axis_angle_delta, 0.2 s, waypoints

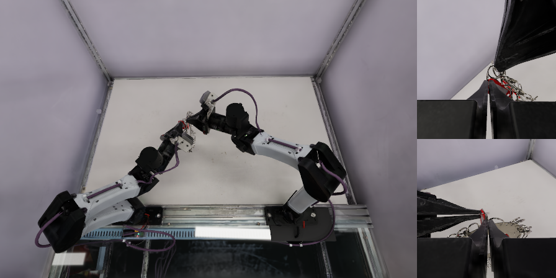R 300 88 253, 36 93 -3, 93 -36 -3, 2. L 286 123 242, 87 -47 15, -30 -74 -60, 2. Camera -178 8 951, 49 1 -87, 0 -100 -1

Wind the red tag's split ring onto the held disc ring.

right position: 2.0 -1.1 0.0; rotation: -0.09 -0.26 -0.96 5.7; gripper: 0.0
left position: -0.5 -0.8 0.9; rotation: -0.91 -0.08 -0.40 4.9; gripper: 0.0
